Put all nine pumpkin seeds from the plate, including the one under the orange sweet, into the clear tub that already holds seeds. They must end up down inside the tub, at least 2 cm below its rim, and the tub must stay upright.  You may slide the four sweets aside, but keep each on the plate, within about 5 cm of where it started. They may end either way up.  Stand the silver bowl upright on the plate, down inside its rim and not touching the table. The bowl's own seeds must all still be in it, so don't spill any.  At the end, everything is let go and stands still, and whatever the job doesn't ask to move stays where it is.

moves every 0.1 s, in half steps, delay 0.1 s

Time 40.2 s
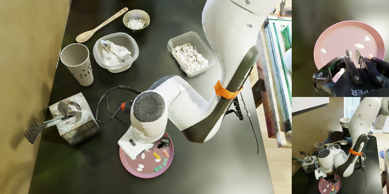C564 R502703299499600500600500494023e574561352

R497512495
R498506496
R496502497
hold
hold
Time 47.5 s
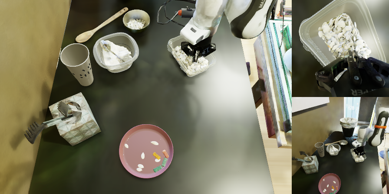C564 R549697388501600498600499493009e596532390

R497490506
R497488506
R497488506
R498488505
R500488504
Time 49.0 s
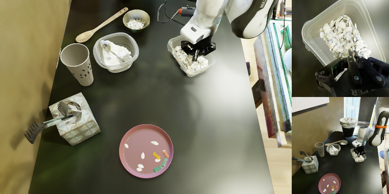C564 R548696389500600499600500492009e597531389

hold
hold
R498500501502500499514
R498500501500500500514
R494456494502500499514
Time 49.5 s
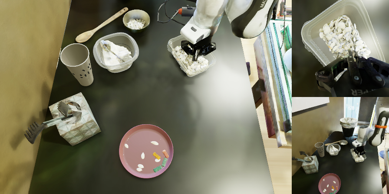C564 R549695389500600500600500492021e600529388

R491412487
R478402464
R470406448
R473426437
R471458425
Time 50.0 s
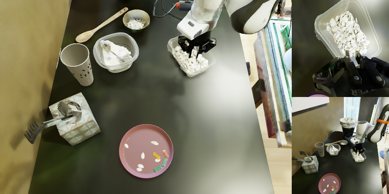C564 R544682382500600501600500492023e606524385

R465482419
R458498414
R461506432
R456510431
R448516426
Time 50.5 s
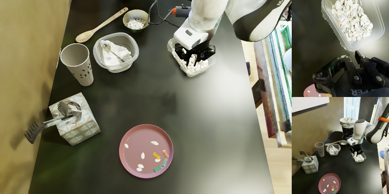C564 R539678369500600502600500493023e608522379

R443520415498502496500
R451522431
R449524427
R447528426
R440530419
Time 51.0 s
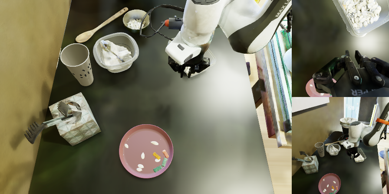C564 R532678355500600502600500492023e603525375

R450528436
R448532433
R446534429
R441534420
R450532436
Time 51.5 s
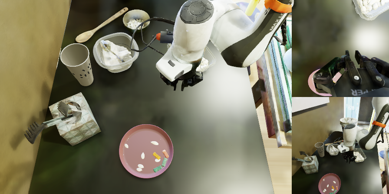C564 R525680342501600502600500492023e597529372

R448534433
R446536429
R441538420
R451536435
R450538432501500497500
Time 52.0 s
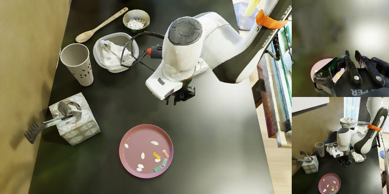C564 R519681331501600502600500492023e592533368

R447538431
R439538421
R450536436
R450540432
R446542429
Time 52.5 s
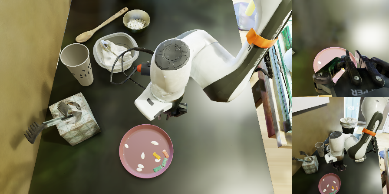C564 R513683318501600503600499492023e586539363

R441544420
R450540436
R451546434
R447552431
R445554427
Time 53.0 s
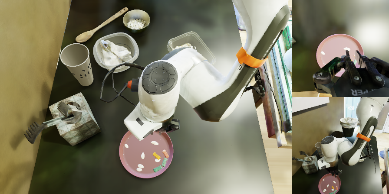C564 R507684306501600502600499492023e582546357

R451552438
R455558447502500499500
R460560456
R464560463
R467558468
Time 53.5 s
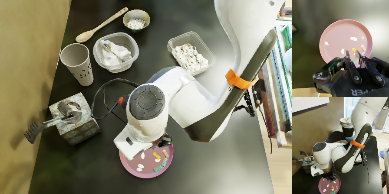C564 R501689296501600503600499493023e577553352

R471554472
R474548478
R476546481
R478544485
R481544485
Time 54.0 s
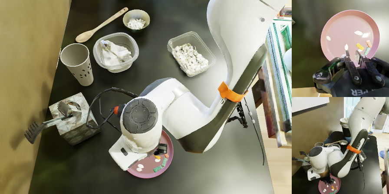C564 R498692292501600503600499493023e575559349

R481544485
R484540491
R486538494
R490536499
R491534500
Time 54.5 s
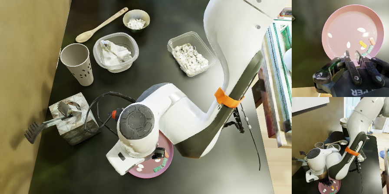C564 R497693290501600503600499492023e574562348

R492532502
R492532502
R494530501
R495522498
R496512497
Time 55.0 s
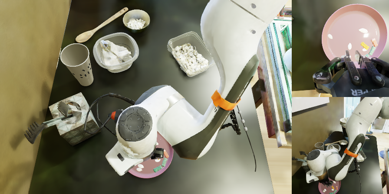C564 R496697290502600504600498492023e573564347

R496502497
R499494498
R500492500
R501494502
R504496503
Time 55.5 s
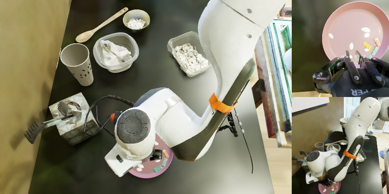C564 R495698290502600503600499492023e573566347

R504496503
R504496503
R504496503
R504496503
R504496503
R507504512501494497500
R510512519501490497500
R512518526501486497500
R511522521501488497500
R508524514498492496500
R504524507497494499500
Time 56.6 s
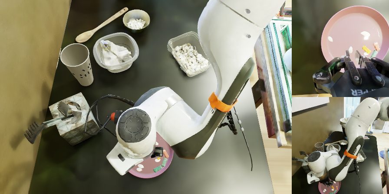C564 R497700293503600505600498495023e573566348

R501526502497494499500
R500530500496494500500
R498532496496494500500
R496528497496496500500
R495522496496496500500
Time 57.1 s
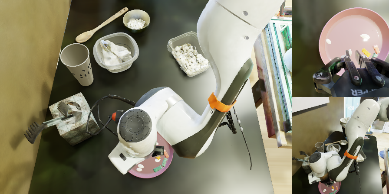C564 R498702294503600506600497496023e572566348

R493518495496496500500
R492516493496496500500
R492514493496496500500
R492514493496496500500
R492514493496496500500
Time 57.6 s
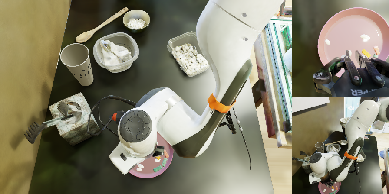C564 R498703294503600505600497497023e572567348

R493512495
R494508497
R495502496
R500502496
R503502496
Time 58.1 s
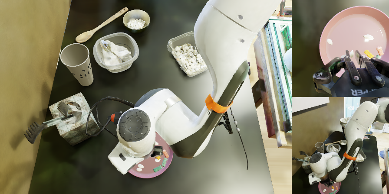C564 R496704293503600504600497498023e572568348

R505502497
R505502497
R505502497
R505502497
R505502497
R506502499
R504502500
R504502500
R504502500
R504502500500500500477
R504502500500500500477
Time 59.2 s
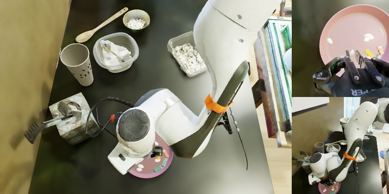C564 R496704293503600504600497498020e571569348

R505502502500500500481
R504502503500500500491
R504502503500500500491
R504502503500500500491
R504502503
R504502503
R504502503
R504502503
R504502503
R504502503
R504502503
R504502503
R504502503
R513458520
R523416538
R534404563500508500491
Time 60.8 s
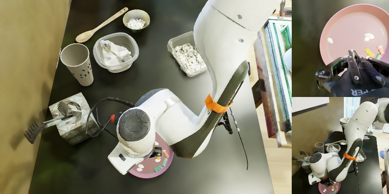C564 R497703293503600503600497498009e572566349

R538398584501514502491
R542402595502518504491
R538422579502516504491
R543436579502520504491
R545444580502522504491
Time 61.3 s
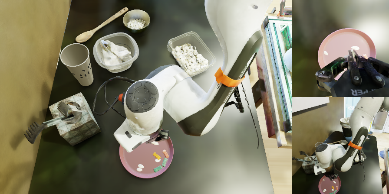C564 R503694306504600502599496490009e576554356

R547448588502524504491
R536452576503520505491
R535450581501522506491
R536448583501522506491
R539446590501524506491
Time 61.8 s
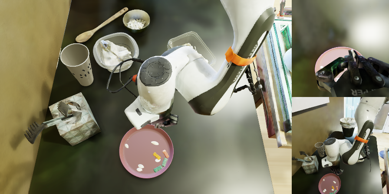C564 R511692319505600501598495479009e581545362

R531448579504520507491
R532448580504522507491
R534448579504522507491
R539448586503524505491
R530450572503520505491
